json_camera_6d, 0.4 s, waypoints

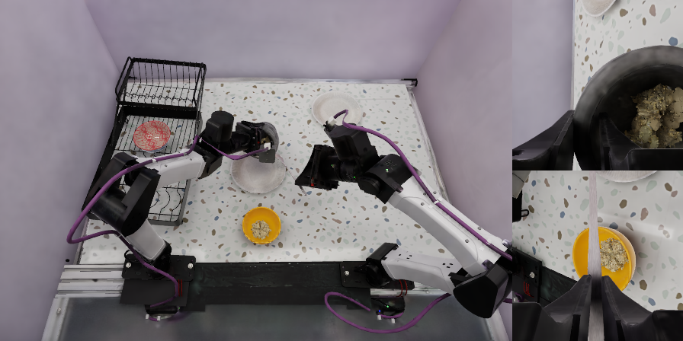R 113 23 823, -56 -6 83, 81 19 56, 10. L 19 -123 960, 81 -28 52, 1 89 46, 17. Camera 942, 1 -49 -87
{"right": {"position": [0.113, 0.023, 0.823], "rotation": [0.193, -0.979, 0.060, 0.809, 0.193, 0.556], "gripper": 0.010}, "left": {"position": [0.019, -0.123, 0.960], "rotation": [0.588, 0.368, -0.720, 0.007, 0.888, 0.460], "gripper": 0.017}}

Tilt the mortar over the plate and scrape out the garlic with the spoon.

{"right": {"position": [0.091, 0.003, 0.838], "rotation": [0.244, -0.969, 0.021, 0.799, 0.213, 0.561], "gripper": 0.000}, "left": {"position": [0.019, -0.151, 0.948], "rotation": [0.604, 0.422, -0.676, 0.074, 0.815, 0.575], "gripper": 0.000}}
